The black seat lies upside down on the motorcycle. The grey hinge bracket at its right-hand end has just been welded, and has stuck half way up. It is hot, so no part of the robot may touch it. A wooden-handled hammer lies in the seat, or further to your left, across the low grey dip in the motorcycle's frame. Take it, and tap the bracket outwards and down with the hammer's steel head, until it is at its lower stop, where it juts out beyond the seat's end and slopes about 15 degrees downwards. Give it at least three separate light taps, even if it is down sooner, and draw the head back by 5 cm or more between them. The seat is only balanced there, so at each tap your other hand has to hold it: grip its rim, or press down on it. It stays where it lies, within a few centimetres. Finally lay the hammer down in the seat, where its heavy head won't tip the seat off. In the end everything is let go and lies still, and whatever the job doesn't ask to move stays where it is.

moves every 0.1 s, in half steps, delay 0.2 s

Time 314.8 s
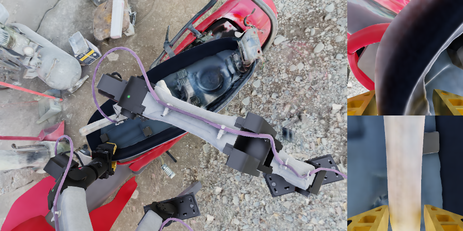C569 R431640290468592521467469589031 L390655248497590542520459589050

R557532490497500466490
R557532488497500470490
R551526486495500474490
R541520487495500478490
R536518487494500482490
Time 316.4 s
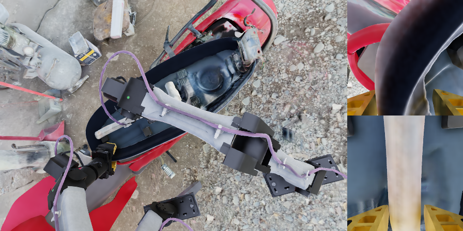C569 R438644288482596520463475589031 L390655248497590542520459589050

R486520515505500508490
R482512517506500509490
R482502517507500511490
R483500516507500511490
R486504515505500510490
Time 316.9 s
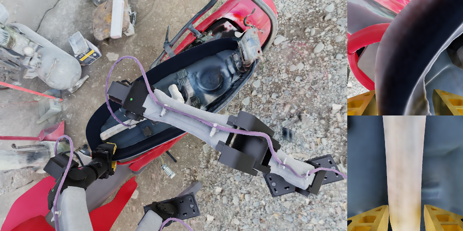C569 R439651288485597519462476589032 L390655248497590542520459589050

R487504513505500510490
R487504513504500509490
R487504513504500509490
R487504513502502508490
R487504513502502508490
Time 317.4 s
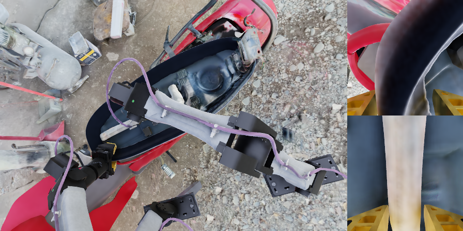C569 R439651288483596521461474589031 L390655248497590542520459589050

R486504512502502508490
R486504512502502508490
R486504512502500508490
R485504510502500508490
R485504510500500507490
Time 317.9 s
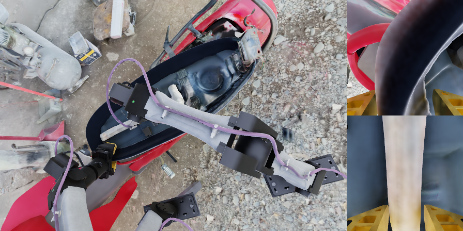C569 R439651288483596521461474588031 L390655248497590542520459589050

R485502510501500505522 L500500500499502502540
R486500508501500505522 L500500500499502502540
R487498506501500505519 L499498502502502501532
R509504496496500495500 L500494504
R512500496496502495500 L498490503
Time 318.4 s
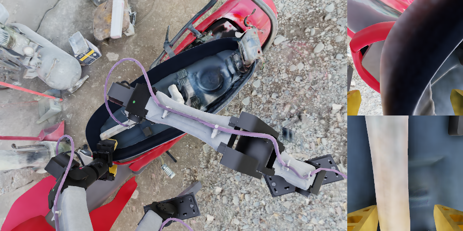C569 R436650290478595524463469588053 L391656247497592540521462590088

R513498494496502495500 L499488502
R516478489496502495500 L500468493
R521460485496502495500 L501446482
R531432477496500495500 L501416472
R541406467496500495500 L498388468507498504500
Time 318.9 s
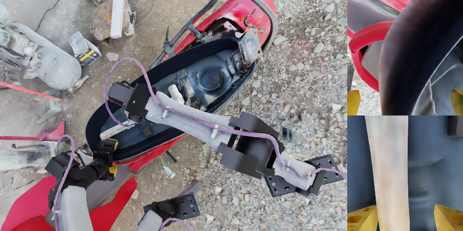C569 R436650290478595523463469588053 L391656246498592539521463590088

R555388459497502493500 L501378468509500505500
R574380447495502492500 L510384464509502501500
R578420449490502485500 L518420471507502497500
R569464453489502479500 L521450485505502496500
R555498459487502476500 L519470495507502497500
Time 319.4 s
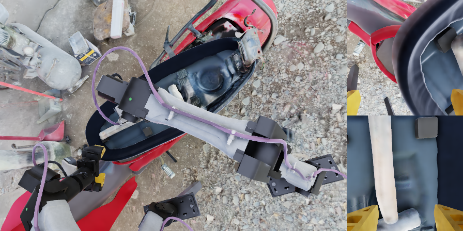C569 R438631289470591527465463586053 L388639239494592539521463590088

R549514462487502476500 L512472500507500500500
R543514463486502477500 L506470506510500503500
R541512464486502480500 L503470507510500503500
R539510467488502481500 L501472505510500503500
R534514474490502482500 L498480503508500502500
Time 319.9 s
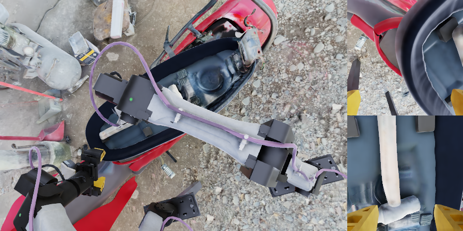C569 R440629287473592526465465587053 L391637238498592539521462590088

R532512482490502485500 L499490502
R526510488492500486500
R520510491495500490500
R513510494495500492500
R507514497496500495500
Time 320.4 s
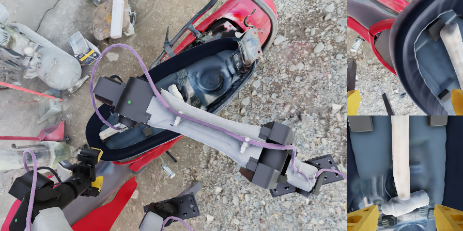C569 R444629284478595524464469588053 L391635239497591542521459589088

R503512499
R500512500
R500512500
R500510500
R502510501
R500508500
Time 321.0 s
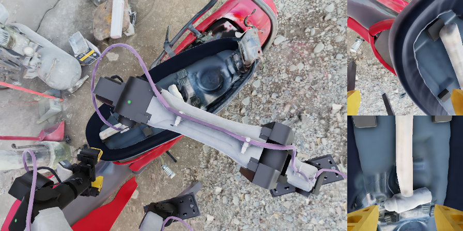C569 R444629284479595523463471588053 L391635239497591542521459589088

R500506500
hold
hold
hold
hold
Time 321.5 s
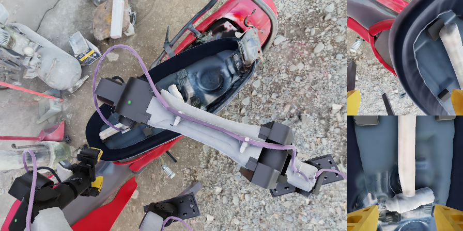C569 R445630284480595523463471588053 L391635239497591542521459589088

hold
hold
hold
hold
hold
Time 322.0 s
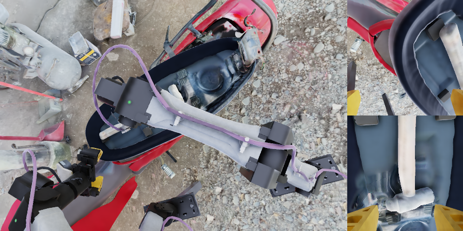C569 R445630284480595523463471588053 L391635239497591542521459589088

hold
hold
hold
hold
hold
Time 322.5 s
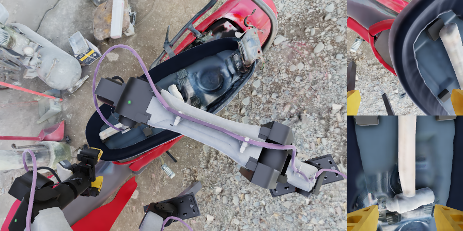C569 R445630284480595522463472588053 L391635239497591542521459589088

done
